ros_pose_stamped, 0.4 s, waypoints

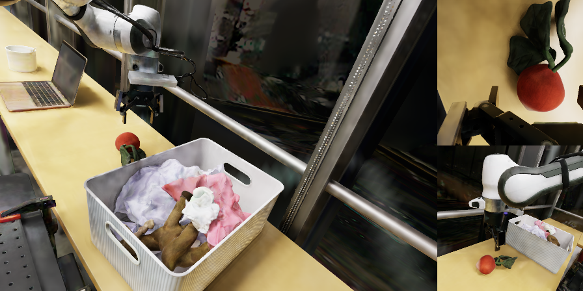R 640 329 124, -6 -15 -99, -99 13 4, 88. Camera 299 -412 538, 61 63 -48, 78 -59 22
pose: {position: {x: 0.6398, y: 0.3288, z: 0.1238}, orientation: {x: 0.658, y: -0.749, z: 0.034, w: 0.072}}
gripper: {position: 0.0879}

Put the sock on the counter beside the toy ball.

pose: {position: {x: 0.6144, y: 0.1556, z: 0.2084}, orientation: {x: 0.517, y: -0.855, z: -0.034, w: -0.005}}
gripper: {position: 0.0715}
